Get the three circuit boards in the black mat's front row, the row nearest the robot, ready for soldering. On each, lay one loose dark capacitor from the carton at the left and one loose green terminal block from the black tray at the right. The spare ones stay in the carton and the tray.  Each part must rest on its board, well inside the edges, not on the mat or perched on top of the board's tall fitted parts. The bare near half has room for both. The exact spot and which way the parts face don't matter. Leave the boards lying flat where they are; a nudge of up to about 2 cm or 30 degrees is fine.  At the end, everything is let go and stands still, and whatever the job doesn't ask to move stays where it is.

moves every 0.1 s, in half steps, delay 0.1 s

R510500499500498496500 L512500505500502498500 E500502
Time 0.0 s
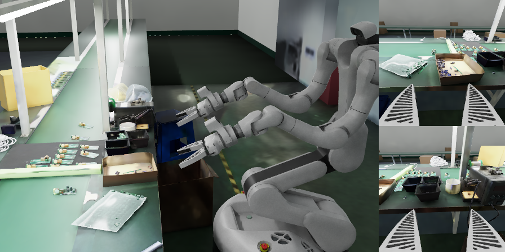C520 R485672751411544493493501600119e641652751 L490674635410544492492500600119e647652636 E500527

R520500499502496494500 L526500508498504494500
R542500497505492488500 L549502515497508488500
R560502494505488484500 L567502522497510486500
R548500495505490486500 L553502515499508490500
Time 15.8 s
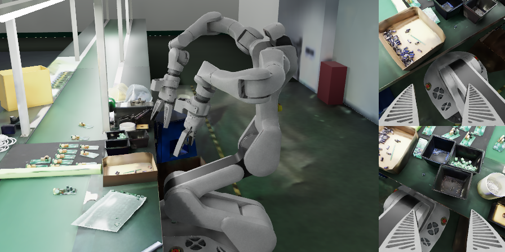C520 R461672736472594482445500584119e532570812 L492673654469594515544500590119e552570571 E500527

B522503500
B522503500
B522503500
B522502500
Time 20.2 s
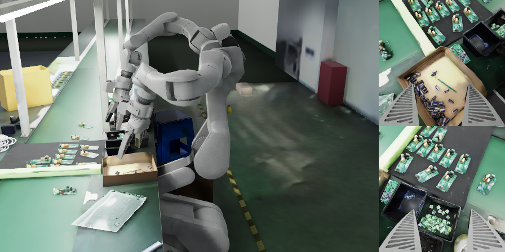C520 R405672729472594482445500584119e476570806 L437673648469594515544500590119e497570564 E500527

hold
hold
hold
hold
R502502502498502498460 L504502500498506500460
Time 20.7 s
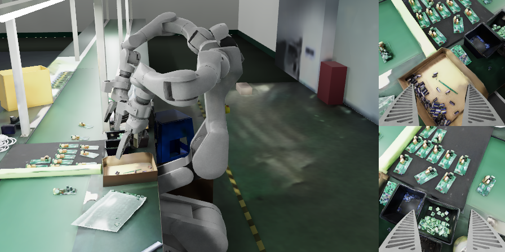C520 R404672729472594482445500584119e475570806 L436673648469594515544500590119e495570564 E500527

R502504504494504496460 L510502501498510498460
R504506508487508489460 L518506499496518496460
R507510512483512485460 L524508499494524496460
R507516518481516481460 L530508500492530494462
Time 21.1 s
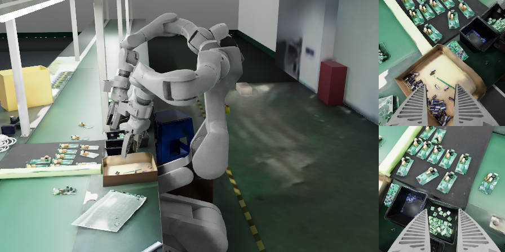C520 R404672729475594476449508585054e476571807 L439674648473595516552501586055e494570564 E500527

R509520517477518479460 L534508498492534494485e483480509
R509520513477518477473 L534510498492536494500e481476511
R509520511479516479492 L526502498492536496500
R506540502487510487500 L526508498492536494500
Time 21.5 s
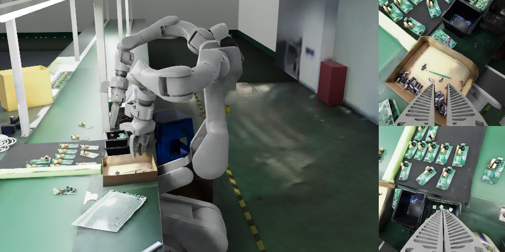C520 R405675732485592464461527588000e478575808 L446676649482597517570501571028e491567566 E500527

R502558492494504494500 L526514498492536494500
R501554490e483504491 L526528500492526494500
R503540490 L528538502494518494500e473504514
R496516494 L518542505498510496500e479504511
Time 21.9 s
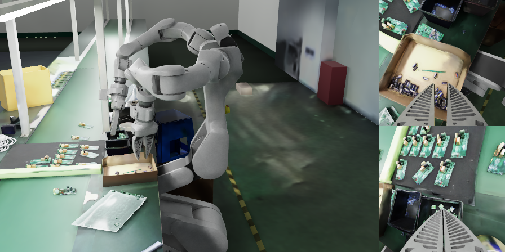C520 R405683730488591461465533588000e477577807 L451680649489598515584501555028e486567568 E500527

R498506498 L500530506
R500504502 L498524508
L502524506
L502522504
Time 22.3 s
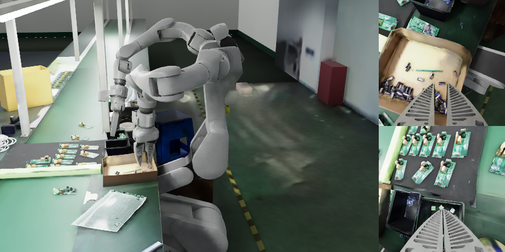C520 R405685730488591461465533588000e476577807 L452686650490598515585501552028e483568570 E500527

L502516502
L502512502e492492506
L500514502e490488507
L486506505
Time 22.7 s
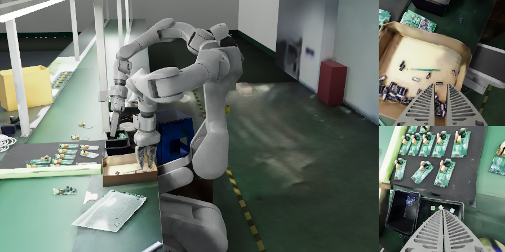C520 R405685730488591461465533588000e476577807 L453690650492599515585499552028e482569570 E500527

L490508503
L496510502
L500508502
hold
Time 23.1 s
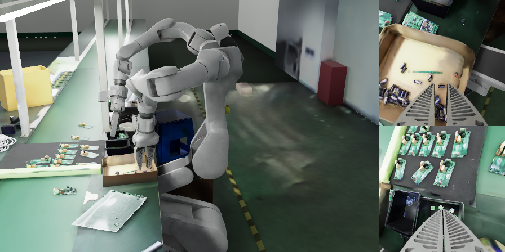C520 R405685730488591461465533588000e476577807 L452691650490598515585500552028e481569571 E500527

hold
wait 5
R498508496
R496518492
R497524490
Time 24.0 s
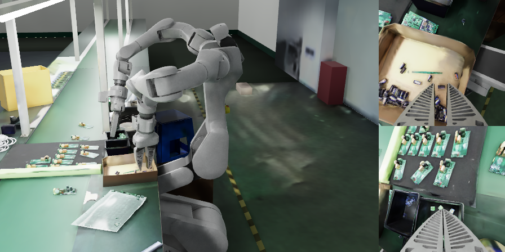C520 R405686730488591461465533588000e475577807 L452692651490598515585500552028e481569571 E500527

R499526488
R499522488
R499520490
R498514494
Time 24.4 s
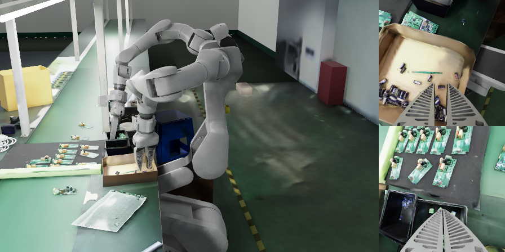C520 R404691728488591461465533588000e473579805 L452692651490598515585500552028e481569571 E500527

R498510494
R498504496
R498502496
hold
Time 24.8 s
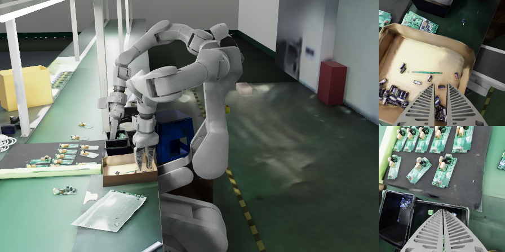C520 R404693727488591461465533588000e472579805 L452692651490598515585500552028e481569571 E500527

hold
R504500496
R510500493
R516500493
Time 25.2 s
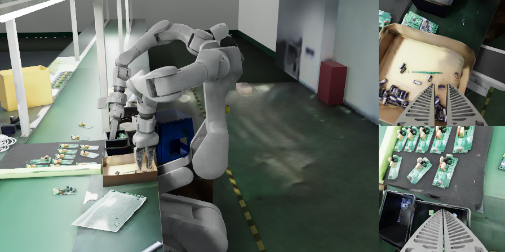C520 R404693726488591461465533588000e472579805 L452692651490598515585500552028e481569571 E500527

R518500493
R518502493
R516502493
R512500497
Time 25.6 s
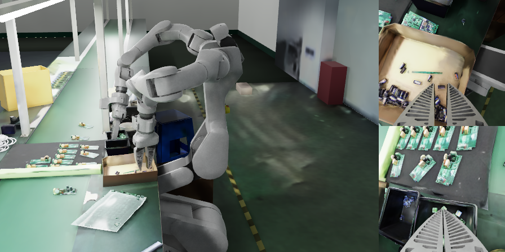C520 R407693725487591461464533587000e474580806 L452692651490598515585500552028e481569571 E500527

R508500500
R506488502
R506476502
R504458500504506500516
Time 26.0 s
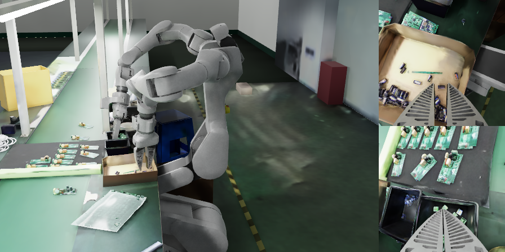C520 R408691725487591461465533588000e474579806 L452692651490598515585500552028e481569571 E500527

R504448502506510500516
R504460502512518505513
R504478502517526509500
R504484498517528511500
